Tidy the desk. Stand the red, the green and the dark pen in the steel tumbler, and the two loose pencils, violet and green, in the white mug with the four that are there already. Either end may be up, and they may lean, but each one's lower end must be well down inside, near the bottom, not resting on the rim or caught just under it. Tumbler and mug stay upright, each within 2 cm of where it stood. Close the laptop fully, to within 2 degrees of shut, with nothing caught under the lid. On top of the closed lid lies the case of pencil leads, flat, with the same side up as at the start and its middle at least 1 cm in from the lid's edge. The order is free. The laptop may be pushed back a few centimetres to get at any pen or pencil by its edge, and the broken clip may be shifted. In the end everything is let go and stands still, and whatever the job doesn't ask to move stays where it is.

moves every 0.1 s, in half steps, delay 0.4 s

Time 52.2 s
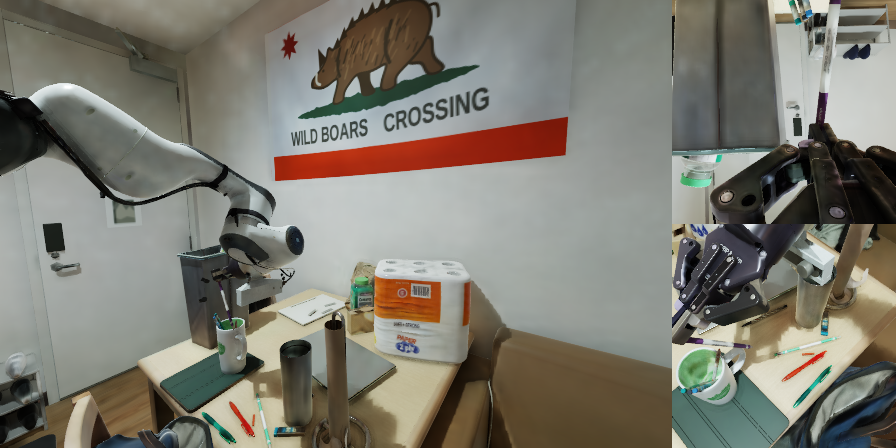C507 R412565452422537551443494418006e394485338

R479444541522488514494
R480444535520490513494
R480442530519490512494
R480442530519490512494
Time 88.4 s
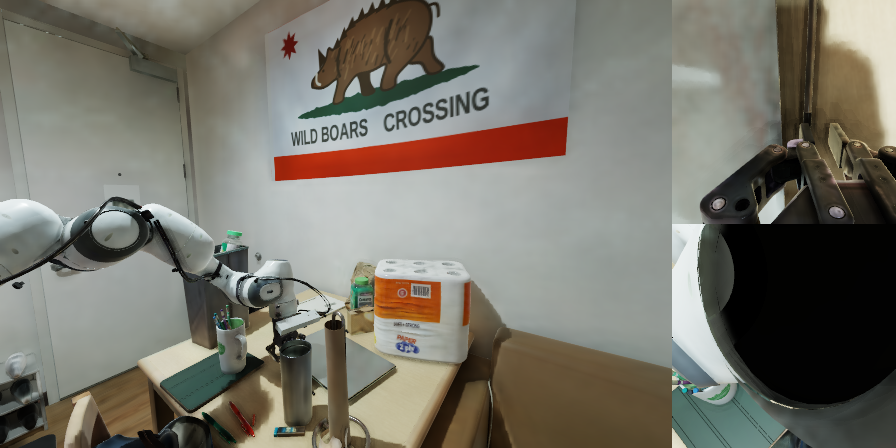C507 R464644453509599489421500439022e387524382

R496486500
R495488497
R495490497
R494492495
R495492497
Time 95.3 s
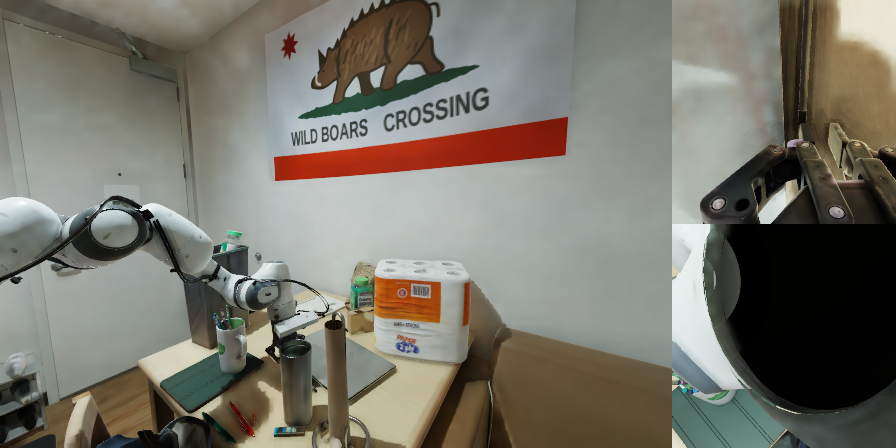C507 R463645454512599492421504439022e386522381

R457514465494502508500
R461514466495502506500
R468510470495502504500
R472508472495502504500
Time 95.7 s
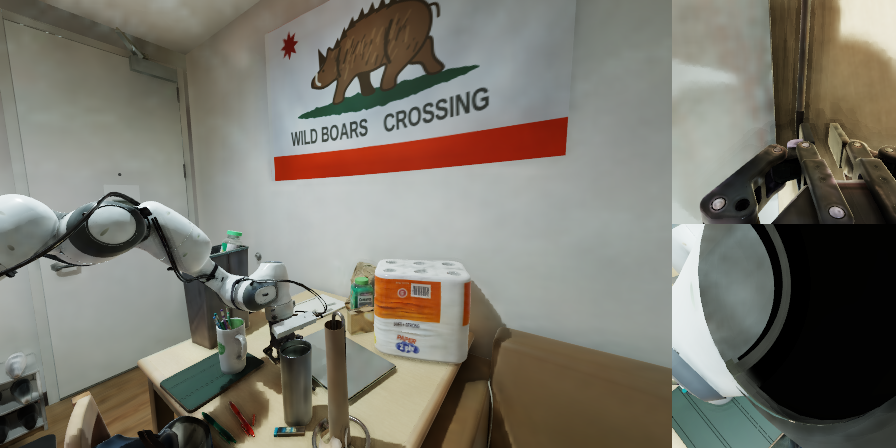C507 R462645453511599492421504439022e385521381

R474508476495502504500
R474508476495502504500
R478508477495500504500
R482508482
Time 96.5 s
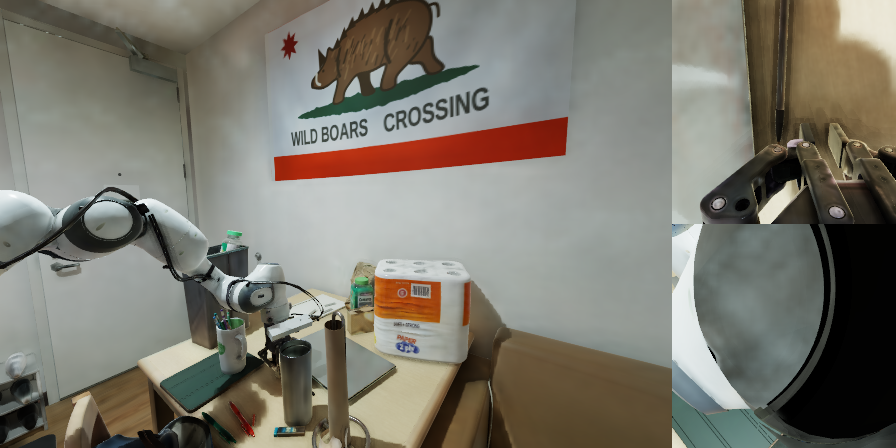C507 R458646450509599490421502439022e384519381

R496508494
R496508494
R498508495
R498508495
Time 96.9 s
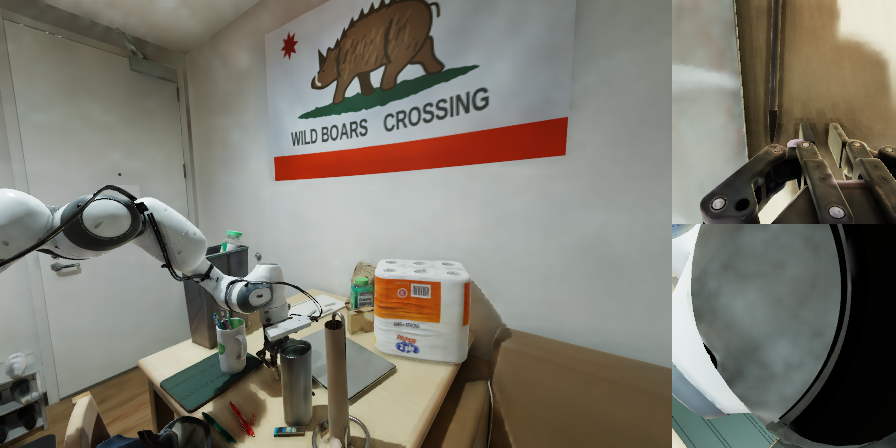C507 R457646449509599490421501439022e384518381

R498508495
R498508495
R498508495
R498508495
R498508495
R498494495
R498478495
R499474506
R502468517499502502500
R508466533
R512466547
R519466559501504498500
R528468568
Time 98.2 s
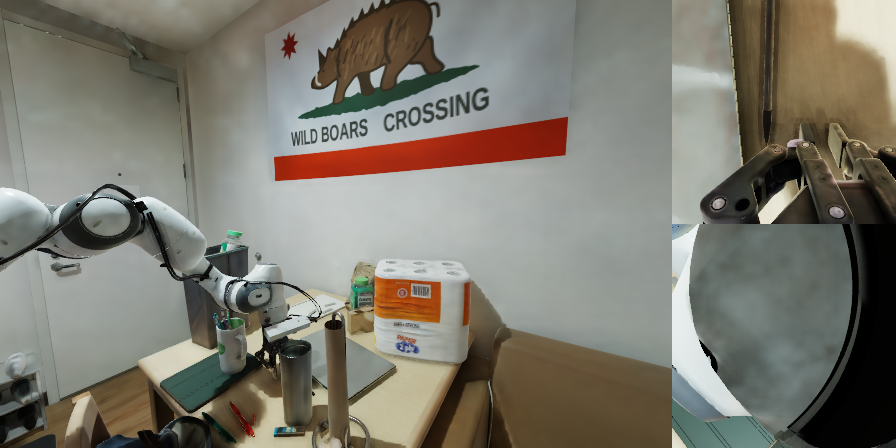C507 R456646448508599489421500439022e383518381

R533472571
R534474569
R535476563504502497500
R535480554
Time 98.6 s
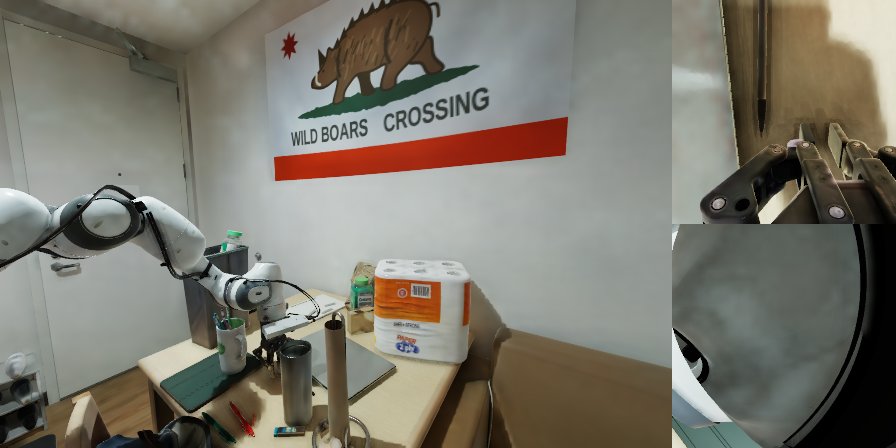C507 R454645451507599488420498441022e383519381

R535482550
R536484543
R536486539
R534486538
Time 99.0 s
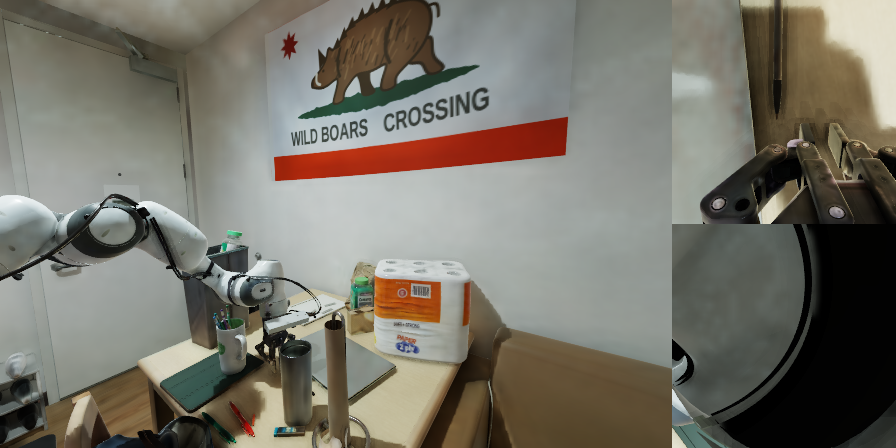C507 R454645456507599487419498441022e384523383

R535490536
R532490534
R531490532
R529490531
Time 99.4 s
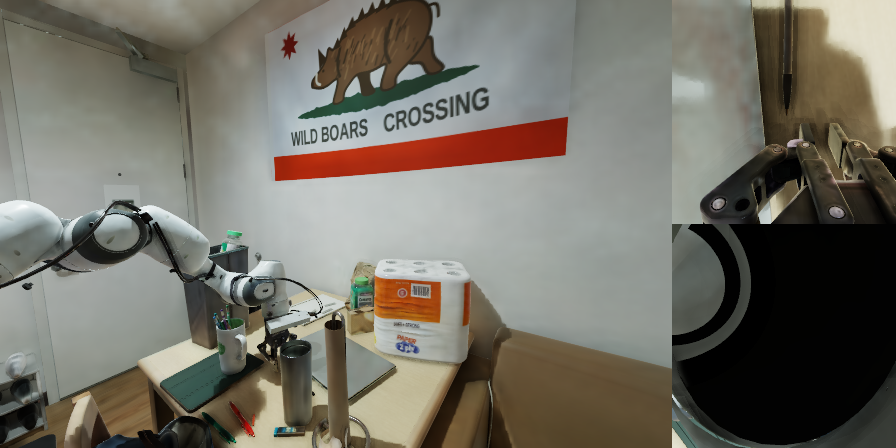C507 R456646458507599487419498441022e384525383

R527490530
R527490530
R527490530
R527490530506500496500
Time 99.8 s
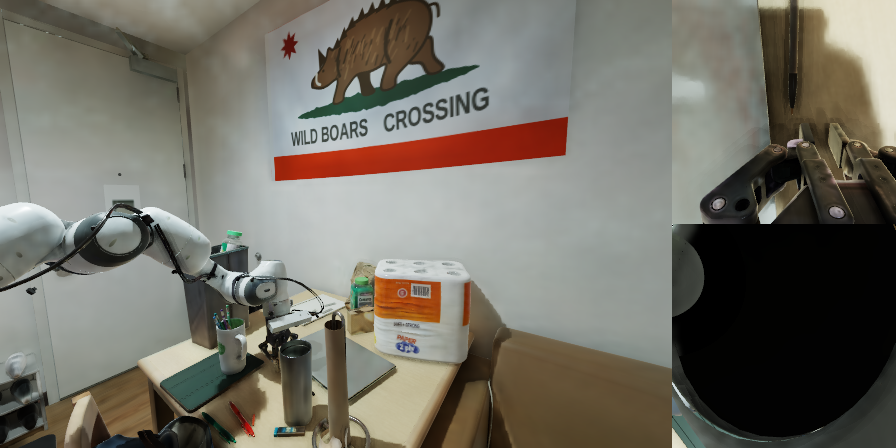C507 R456646458507599487419498441022e385527384

R526490529506500496500
R524490528505500496500
R522490527505500496500
R520490526505498496500
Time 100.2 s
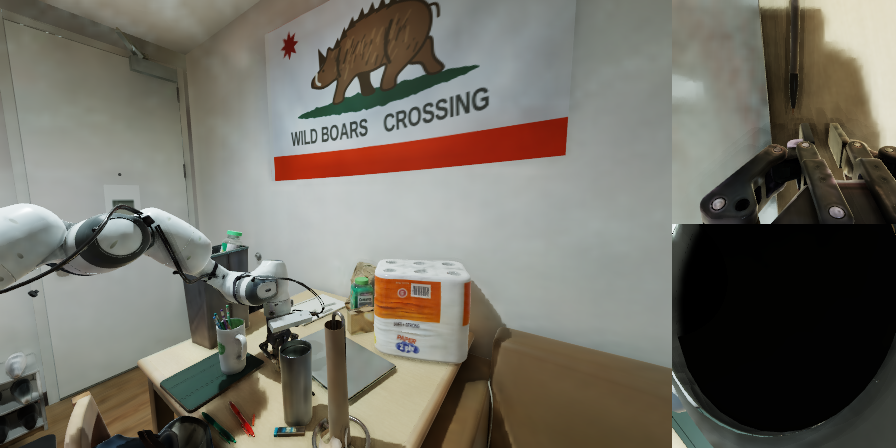C507 R457646459506599487419497442023e385527384

R520490526505498496500
R520490526506498496500
R518490525505498496500
R516490522505498496500
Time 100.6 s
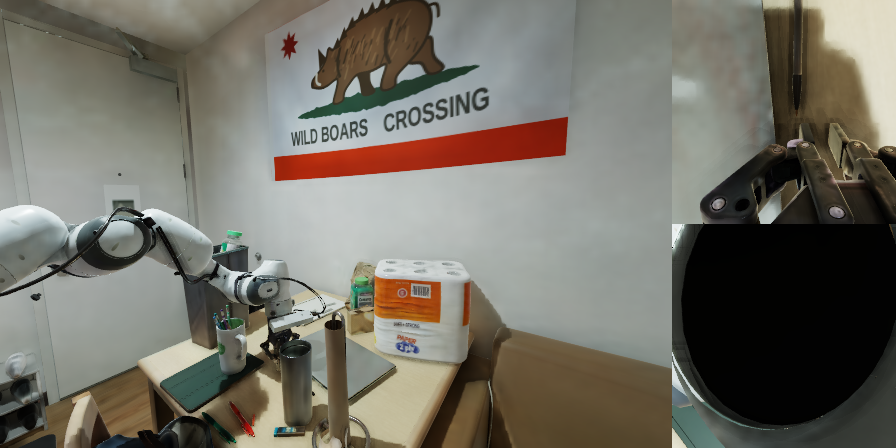C507 R457646459506599486418497442023e386528384

R512490520505498496500
R508490515
R504490509
R504490506
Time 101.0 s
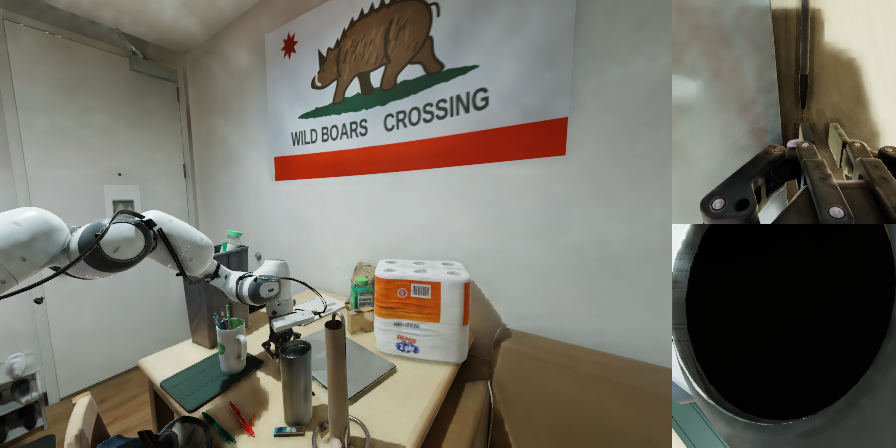C507 R459646460507599487418498442023e387529384

R504490506
R504490506
R504490506
R504490506
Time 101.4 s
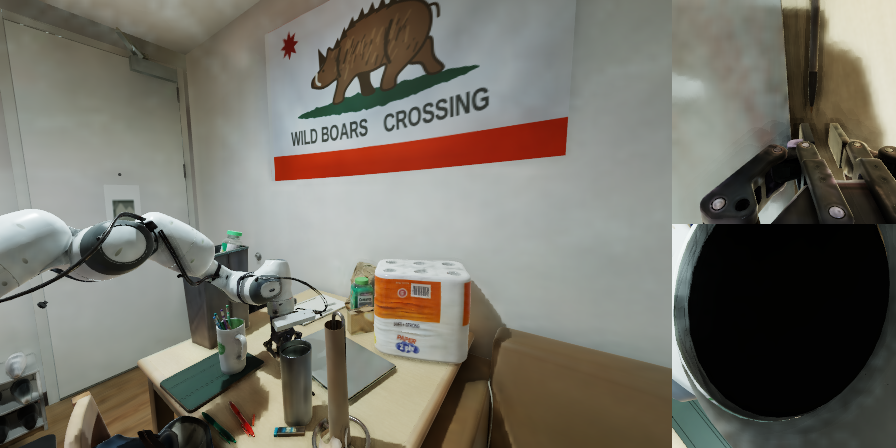C507 R459646461507599488419499442022e387530384

R504490506
R504490506
R504490506
R504490506
R504490506
R509490500
R513492496
R517492489
R523492482
R528494476
R533494472
R535496466
R538498461
R535498462
R536498460
R500500500500500500500
hold
R495498509
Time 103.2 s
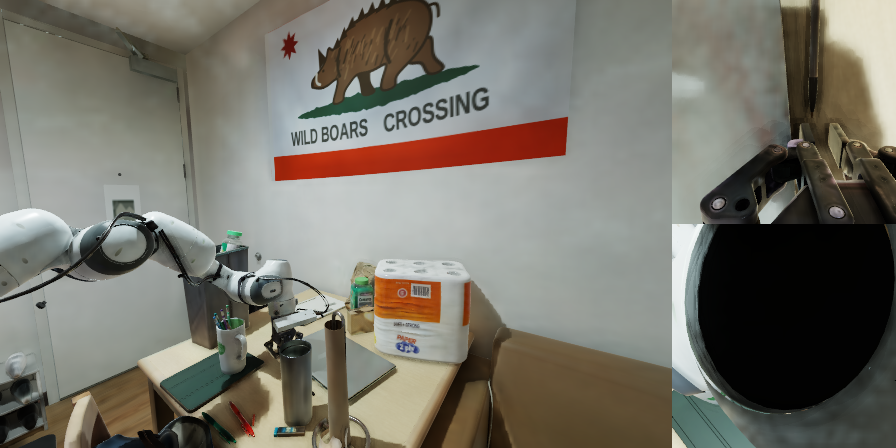C507 R460646460507599488418499443022e388530383

R495498509
R495494509501498498500
R497490510
R502492505
R504492500
R509492496
R514492491
R518492487
R521492481
R525492477
R530492473
R530490473
R533490467500496496500
R537490463500496496500
R537490463500496496500
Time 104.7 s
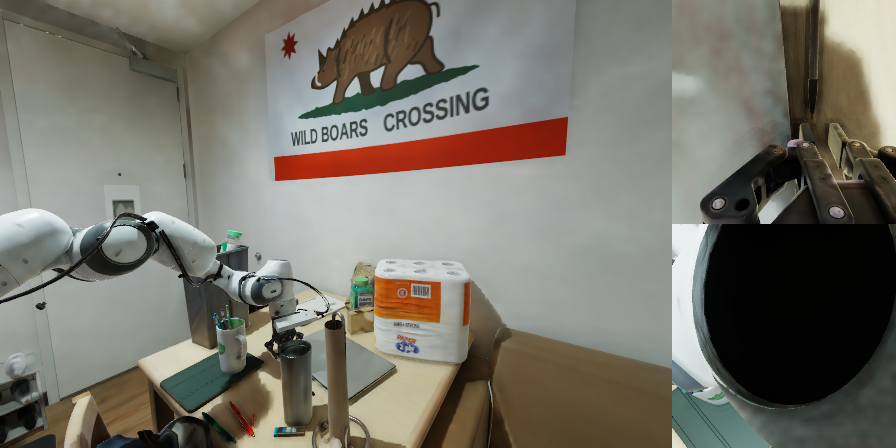C507 R460646460506599488418498443022e388530383

R535490466500496496500
R531490471500494496500
R527494473500494496500
R525496473501494494500
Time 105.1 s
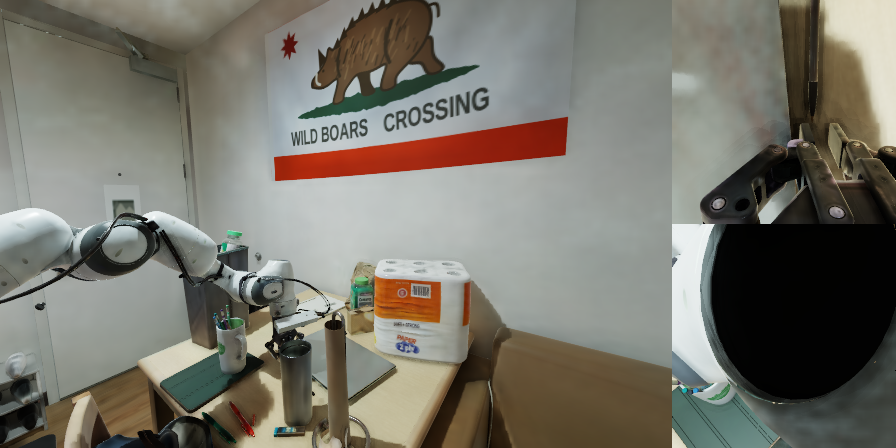C507 R461646459505599489418498443022e389530383

R524500472501496494500
R524502472501496494500
R524502472498496495500
R524502472498496495500
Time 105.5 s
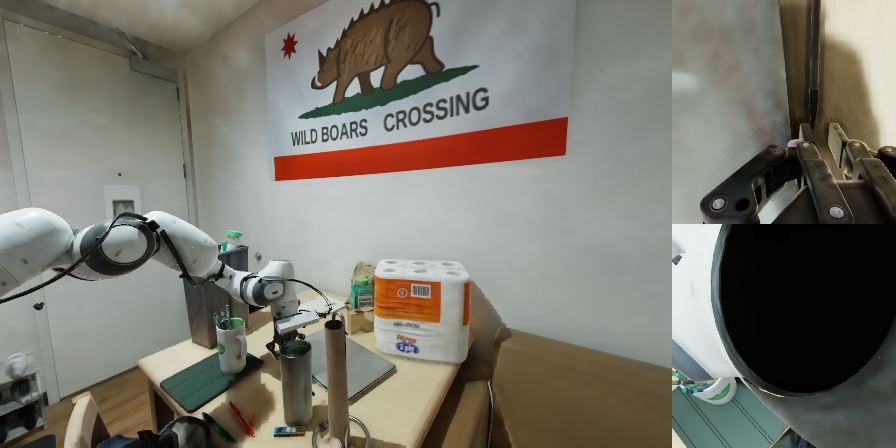C507 R462646459505599489418498443022e389530382

R523502473498496495500
R523502473498496495500
R523502473498496495500
R523502473498496495500
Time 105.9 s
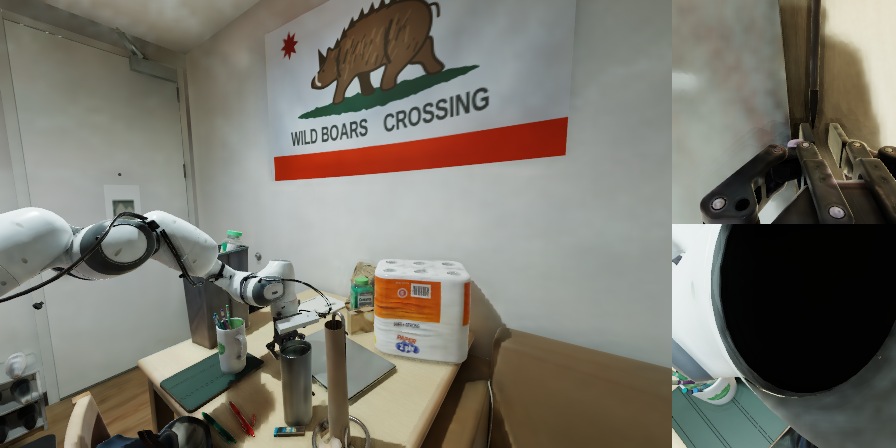C507 R462646458505599489418498443022e389529382

R523502473498496495500
R523502473498496495500
R523502473498496495500
R523502473498496495500
R523502473498496495500
R523502473498496495500
R523502473498496495500
R523496473498496495500
R524488474498496495500
R524488474498496495500
R524488474498496495500
R526488471498496495500
R527488469498496495500
R527488469498496495500
R527488469498496495500
R527488469498496495500
R527488469498496495500
R526488471498494495500
R526488471498494495500
R526488471498494495500
R526488471498496495500
R526488471498496495500
R526488471498496495500
R526488471498496495500
R526488471498496495500
R526488471498496495500
R526488471498496495500
R526488471498496495500
R531488466498496495500
R534490461498496495500
R534490461498496495500
R536490460498494495500
R500500500500500500500
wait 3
R499496493501496498500
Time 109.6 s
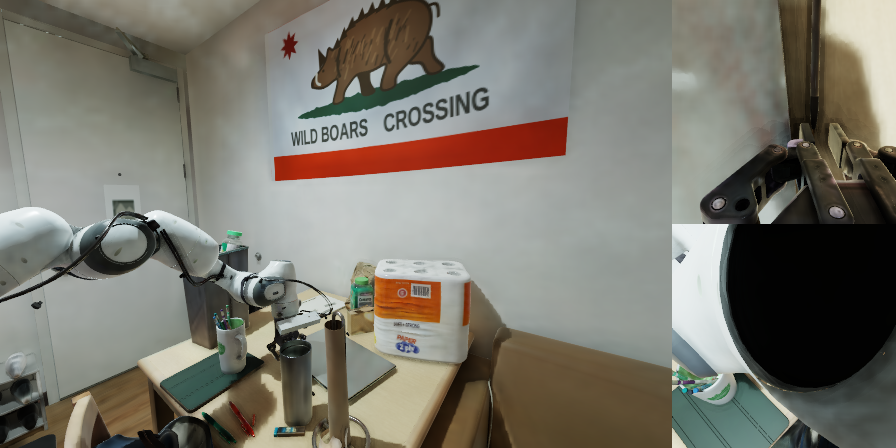C507 R463646457505599489418498443022e389529382

R497494487499492497500
R498494481499490497500
R498494477500488496500
R497494471500488496500
R498496465500486496500
R498496461499486497500
R496496455497486496500
R495496457496490498500
R492496458496492498500
R500500500500500500500
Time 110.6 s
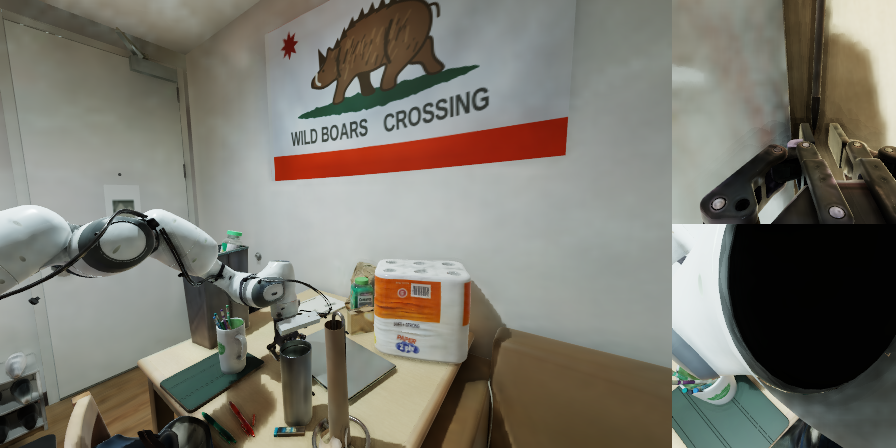C507 R463646457507599490420500440022e389528382

hold
hold
hold
R503490504
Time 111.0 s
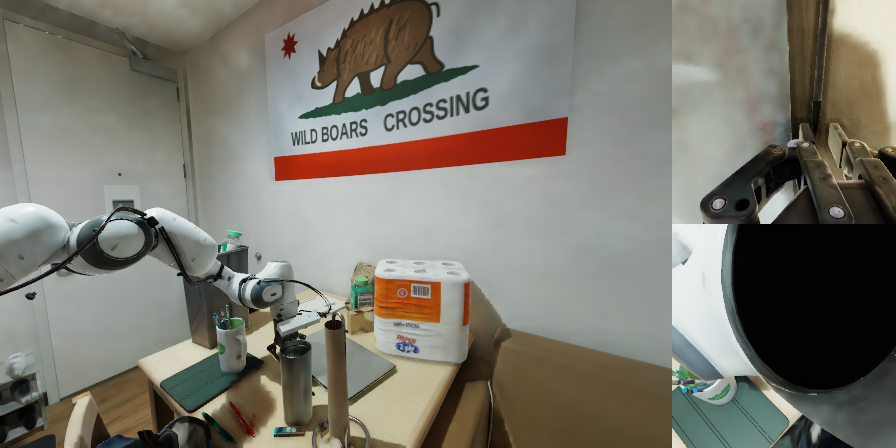C507 R464646457508599491420501439022e389527381

R504482509503500499500
R508480506
R512476502503502499500
R512476502
R517478498
R520478492501504498500
R520478492
R520478492
R519478494
R519478494
R518478496
R518478496
R518478496
R518478496
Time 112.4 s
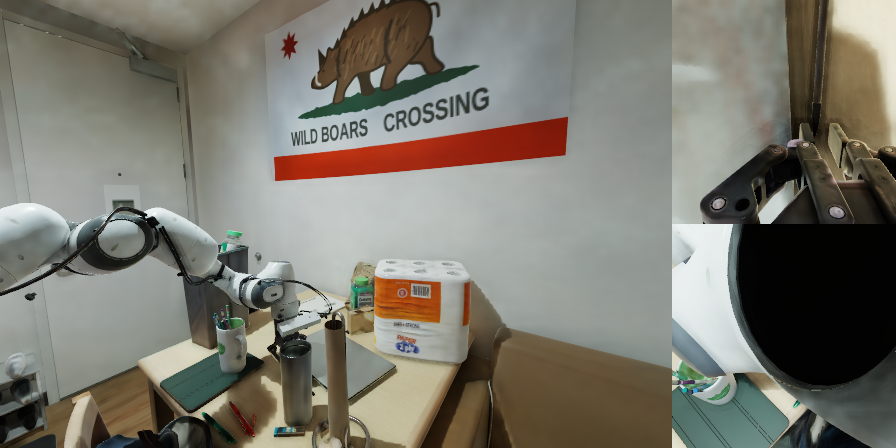C507 R464646456507599491420500440022e390527381

R518478496
R518478496
R518478496
R518478496
R518478496
R518478496
R521478490
R523478485
R525478482
R528478476
R528478476
R528478476
R525478482
R522478484
R518478487
R518478487
R518478487
R518478487
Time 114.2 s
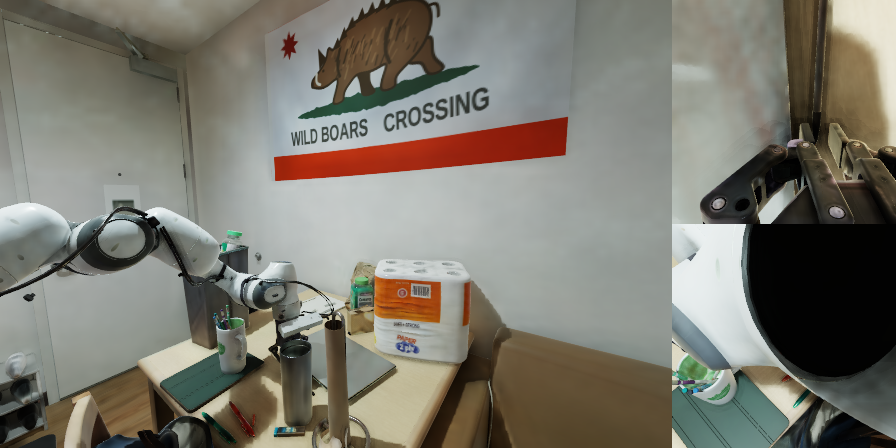C507 R465646455507599491419500441022e390527381

R518478487
R518478487
R518478487
R518478487
R518478487
R518478487
R512490490501500498478
R505502494500500500478
R505504494500500500481
R502504496500500500491
R497498496500500500494
R497496496500500500494
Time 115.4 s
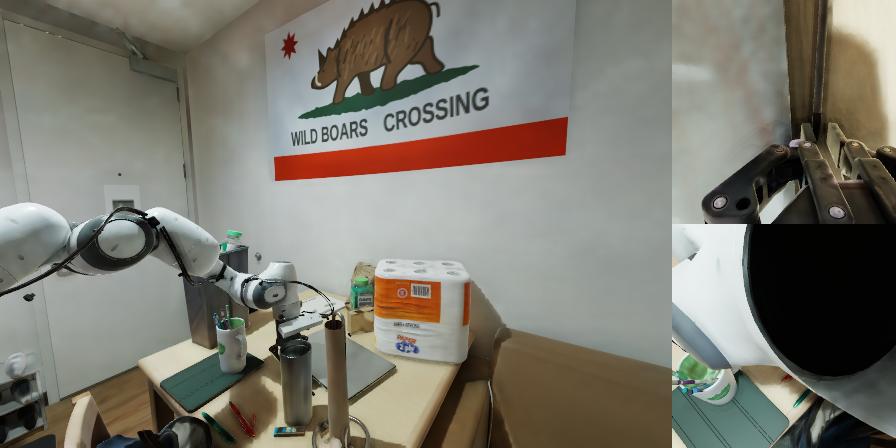C507 R466646455507599491419500441009e390527381

R493464501500500500494
R488432505
R477394506504510505494
R465358507508520506494
R447334502511530513494
R444364491509524514494
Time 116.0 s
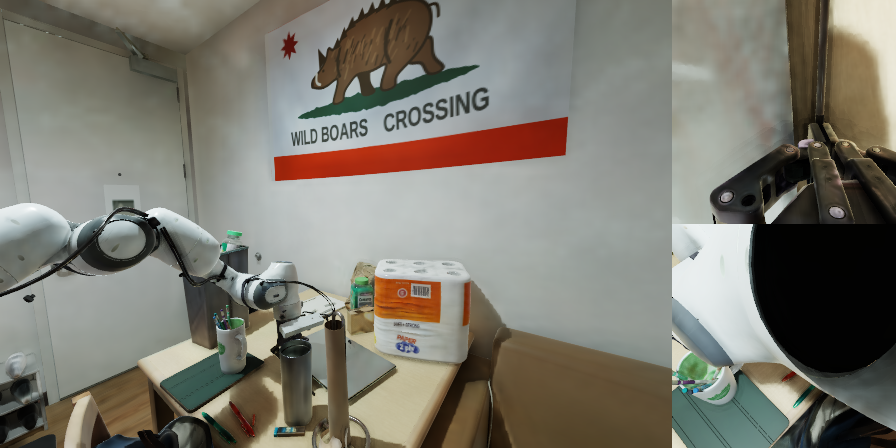C507 R466645455507599491419501441007e390526380

R431366485512528515494
R424366481514534516494
R415354481518542518494
R424380477512532515494
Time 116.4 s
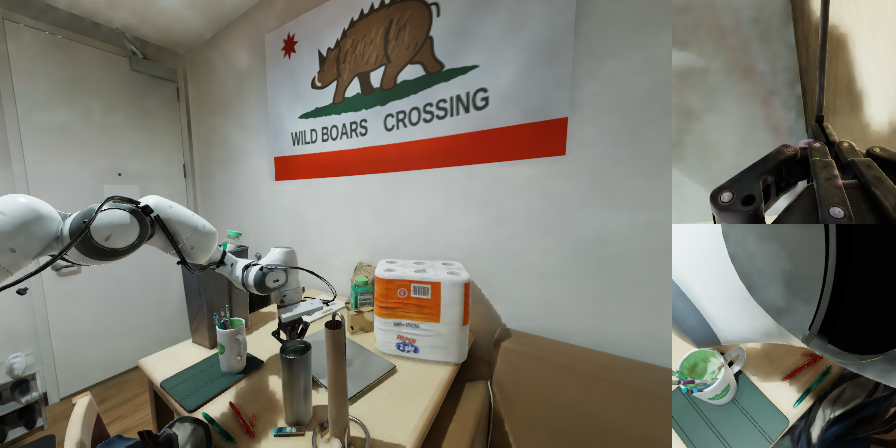C507 R466629460506600497413504450007e389519378

R426376469515532514494
R424374463516536513494
R429368454519544512494
R434360448522546509494
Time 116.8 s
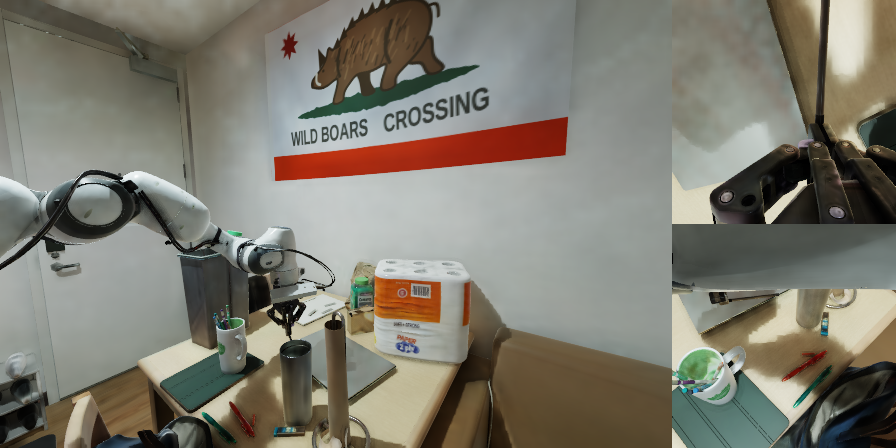C507 R461613462502600505406504466007e386507373

R444364435524548506494
R448370422522550505494
R455382409523550503494
R456390401521550502494
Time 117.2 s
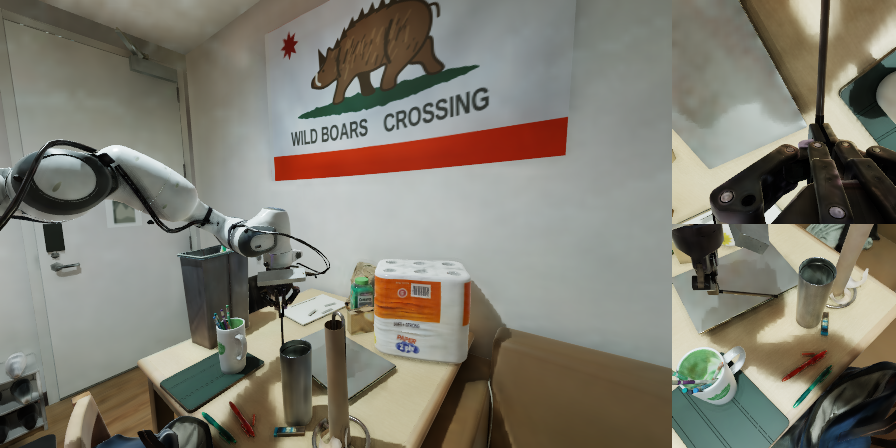C507 R457597461500599514401502486007e381496366

R462400395521550499494
R466406388519550498494
R471412382518550496494
R472418380518550496494
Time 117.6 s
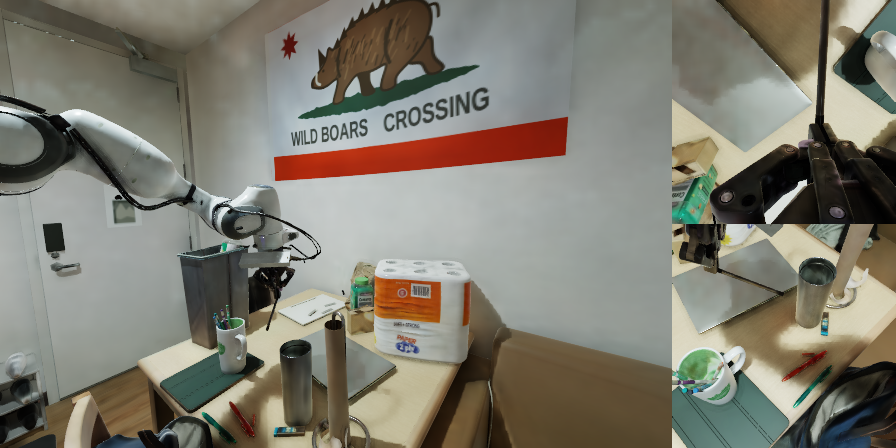C507 R456580454506597524401503512007e375484354

R475426379518550496494
R475434382518548496494
R477446391517548493494
R481454400517546493494
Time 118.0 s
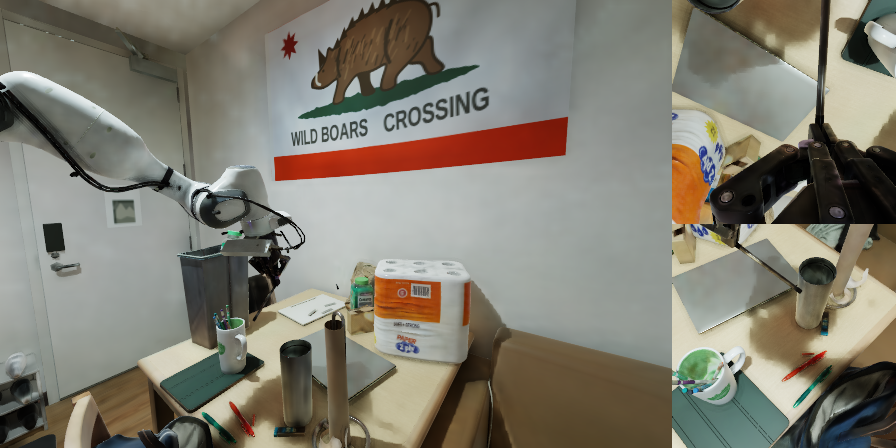C507 R459567443517594530408504538007e369475340

R484464409518546491494
R488470415518546491494
R491476421517546489494
R490480427515546488494
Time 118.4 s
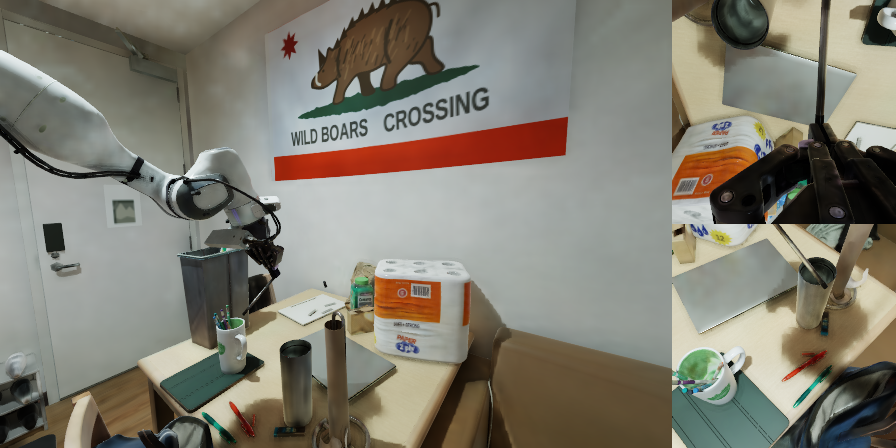C507 R462557430530590531422505562007e365471326

R493486436516546486494
R494490441514546485494
R499494445514546482494
R502496447514546482494
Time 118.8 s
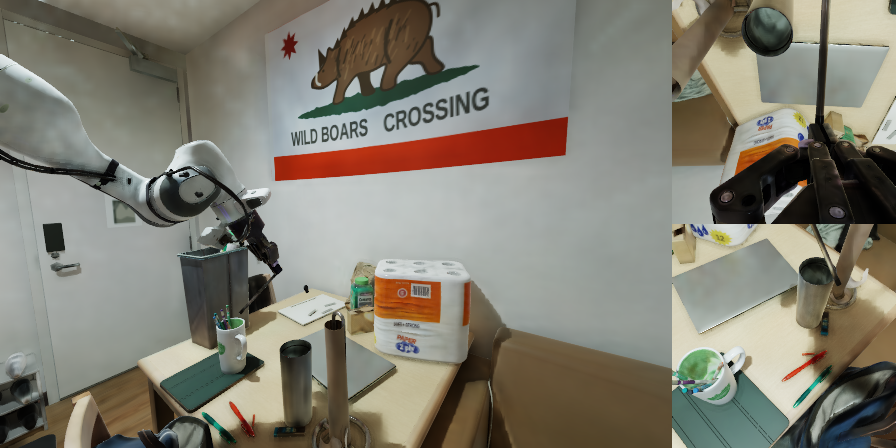C507 R466553420544585528440505580007e362469319

R505498451513546480494
R508502454511546479494
R509506455507548479494
R513510457504550479494
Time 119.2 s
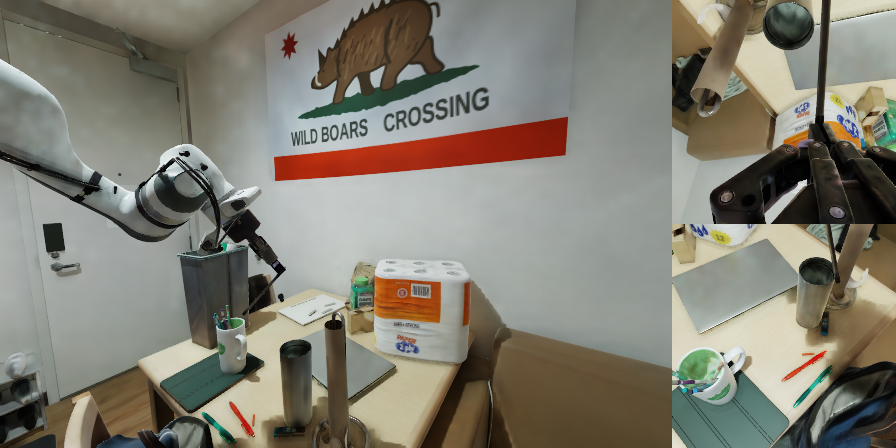C507 R471551414560578519465504594007e359469317

R519510463503550477494
R527506469499550475494
R533506472499550472494
R535508475497550471494
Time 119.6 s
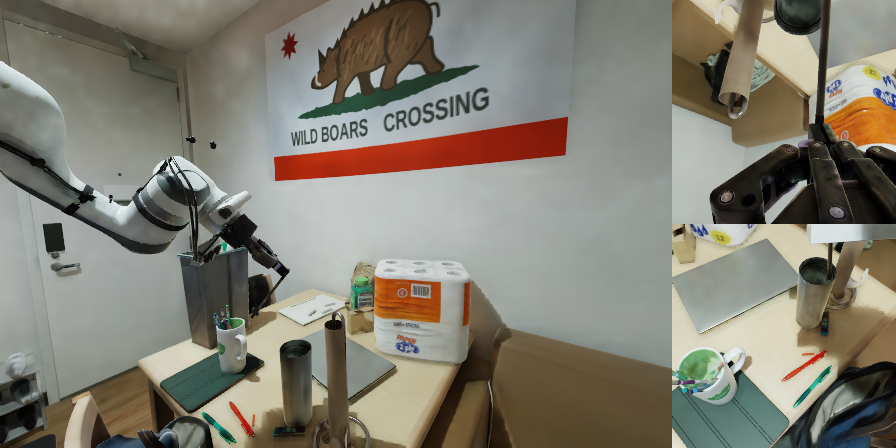C507 R473553411569571510485501599007e359469319

R536508478494550472494
R535508480494548472494
R525500486495534479494
R522498489492530480494
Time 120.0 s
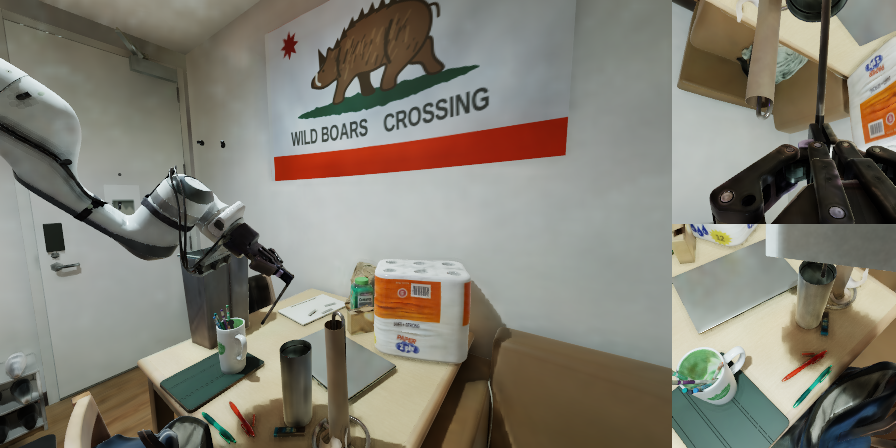C507 R477556408577563492510500599007e363470325

R519494485492530480494
R517490484491530482494
R512490486492522485494
R511488488491520486494
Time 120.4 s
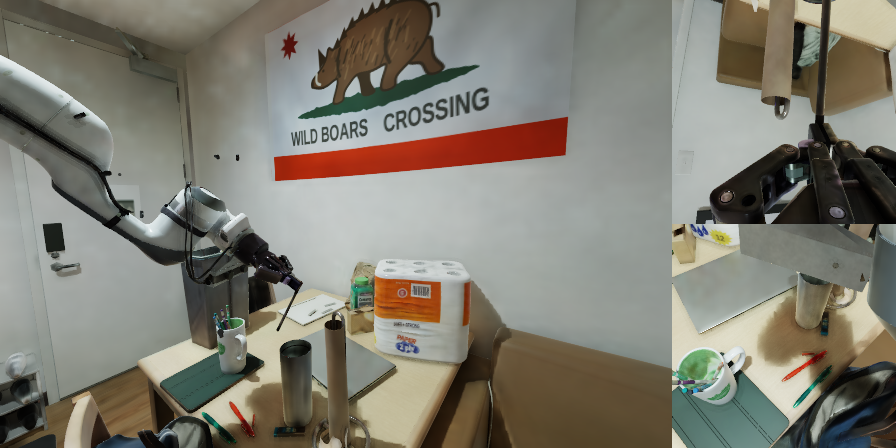C507 R482559407579555475530499595007e368473334

R508488484489522486494
R509486482489524483494
R507486486489522486494
R504484488490516488494
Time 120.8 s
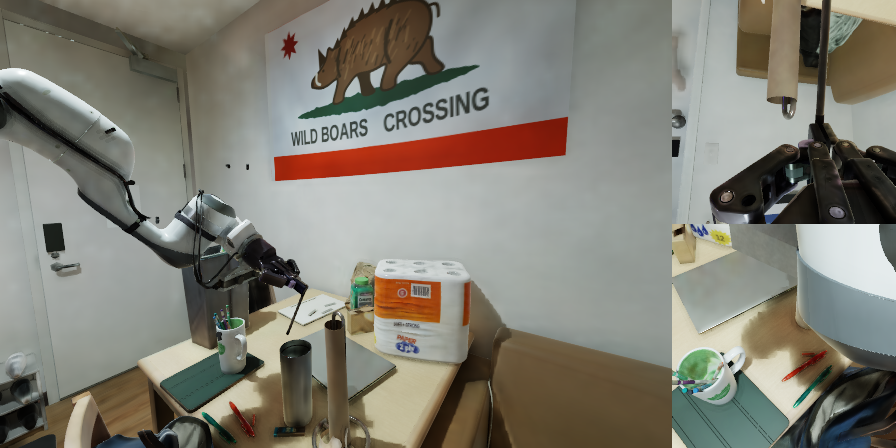C507 R485561407579550465541499591007e373476340

R499480488493510492494
R494476486495506493494
R490474484494504495494
R489472483494504495494
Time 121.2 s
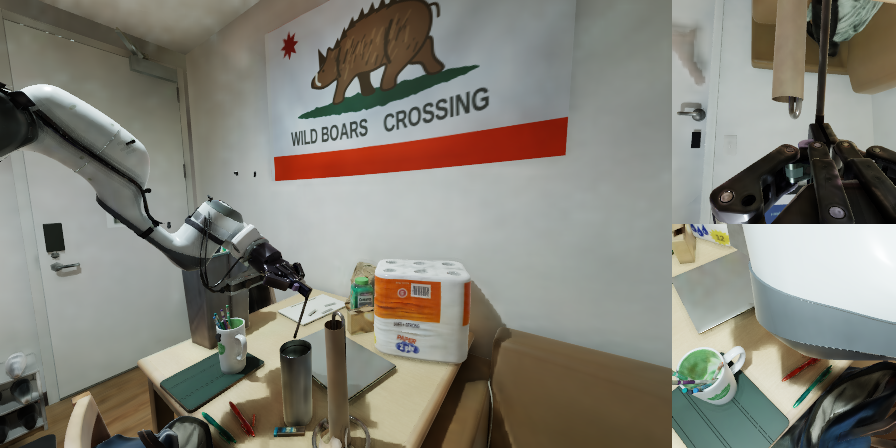C507 R487563406577545456550499587007e376479345

R489474483494502495494
R489476486496502495494
R491482486
R493486487
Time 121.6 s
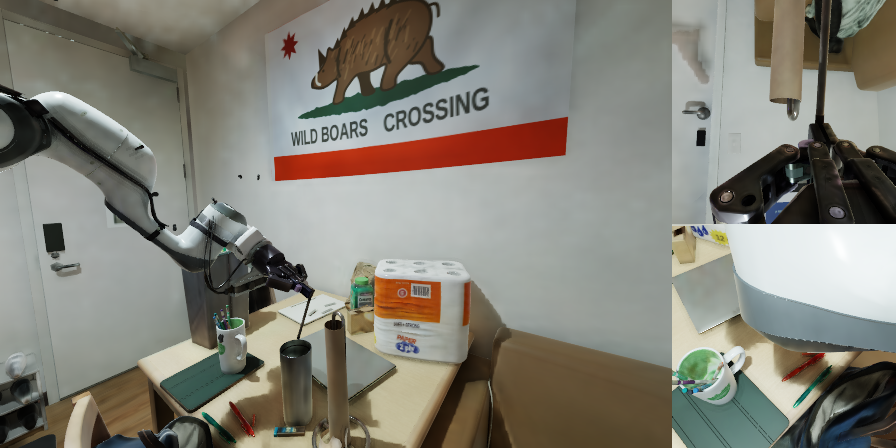C507 R488563406577544454552499586007e377480347

R496492491
R496498491
R497502492
R497504496
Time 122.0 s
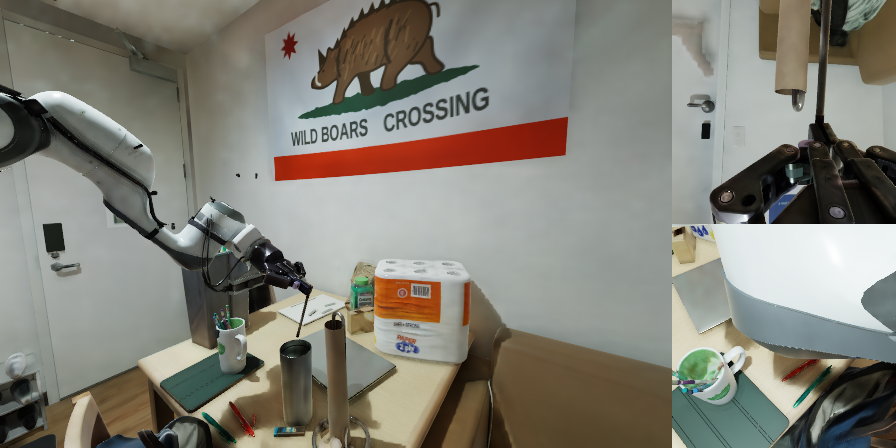C507 R487560406577542452553499585007e376480347

R498504499
R501504503
R501502503
R503502504
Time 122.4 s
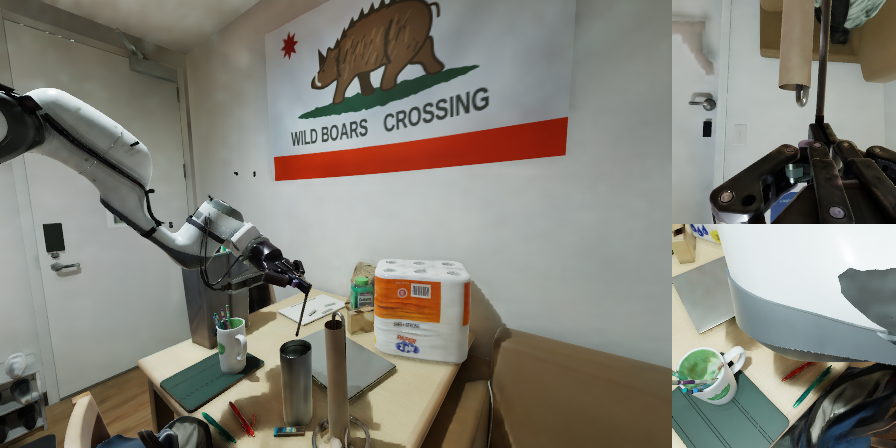C507 R487559404577541452553500585007e375479346

R503502504
R503502504
R503502504
R503502504
R503502504
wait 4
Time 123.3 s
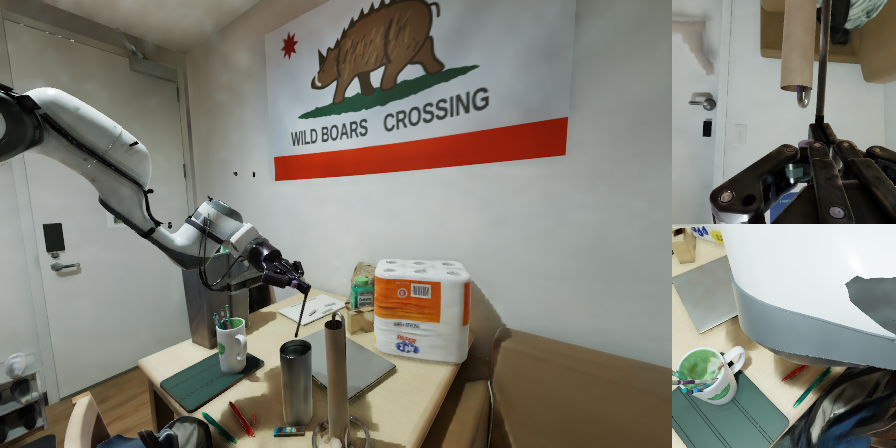C507 R486560404577541452553500585007e375479346

R498528504
R497554505
R496582507
R494600508
R493608510
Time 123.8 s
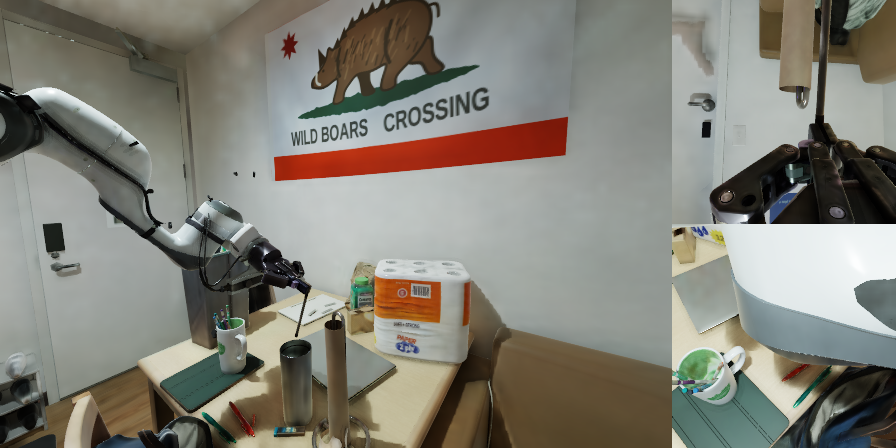C507 R487560404578542453552499585007e376480347

R493608510
R498576508
R498572508
R498568508
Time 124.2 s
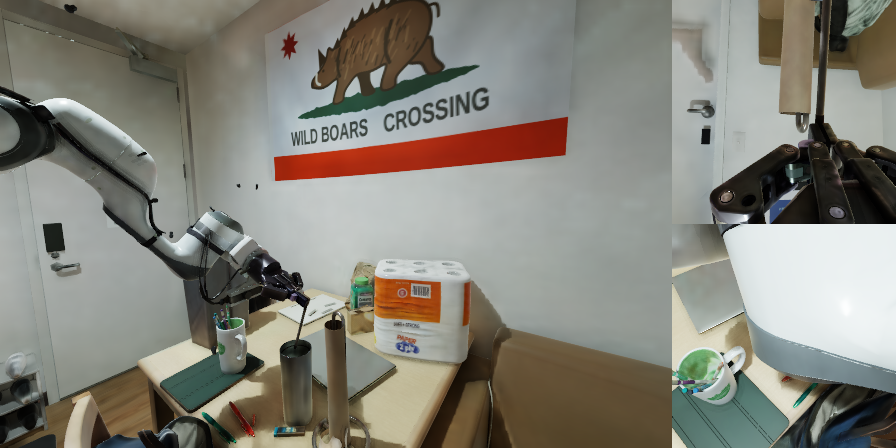C507 R485572405578542453552499585007e378482350

R500556509
R500556509
R500552509
R502544510
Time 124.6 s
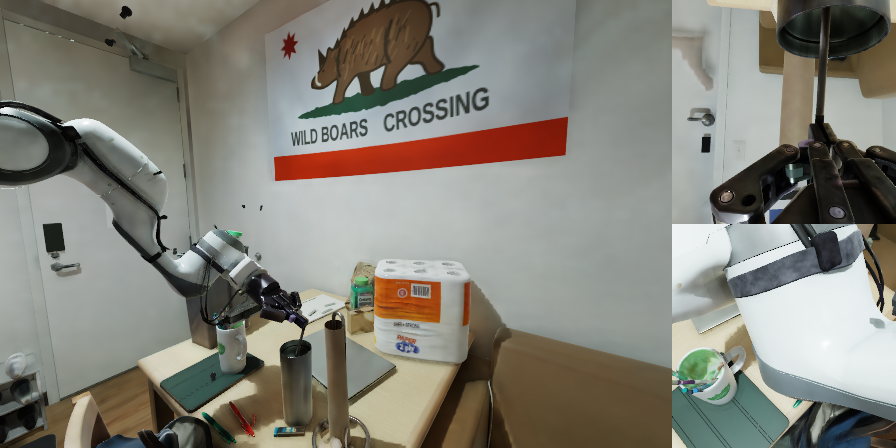C507 R484584406577542453552499585007e380486354

R504540509
R504534509
R506530510
R506524510
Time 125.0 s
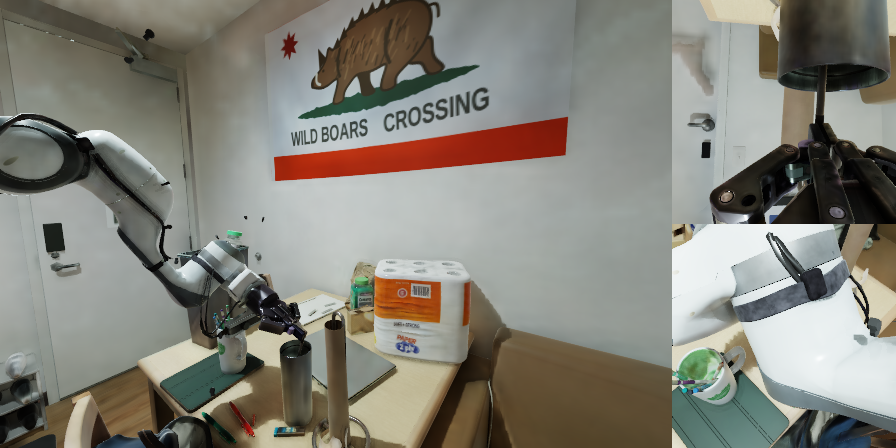C507 R483591406577542453552500585007e382488357

R508522511
R508522511
R505524512
R506524510
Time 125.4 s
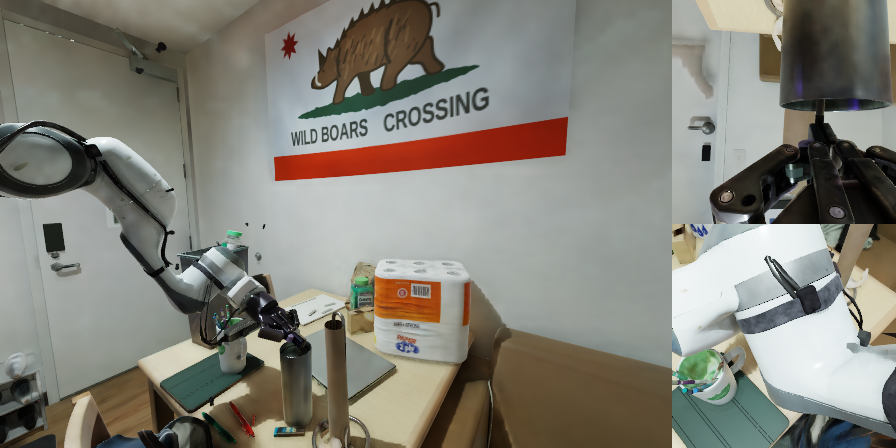C507 R482595406577542453552500585007e383490358

R506520510
R508514511
R508510511
R509508509
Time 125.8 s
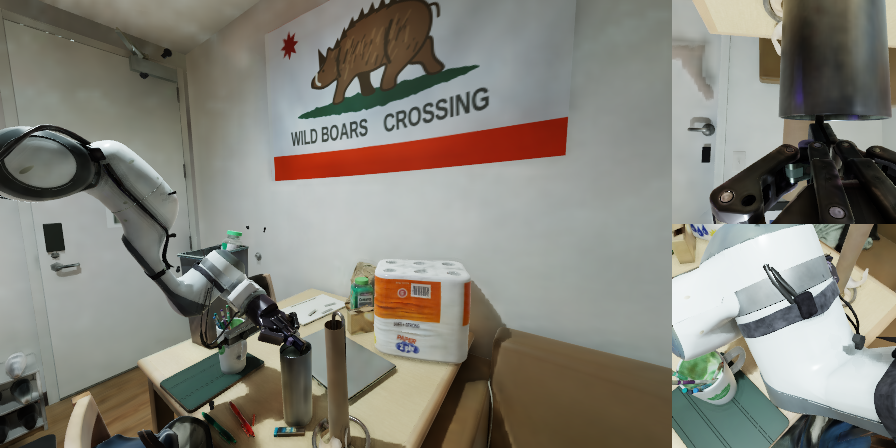C507 R482597406577542453552500585007e383491359

R507508508500500500514
R507508508500500500508
R505508507497500501508
R504506506
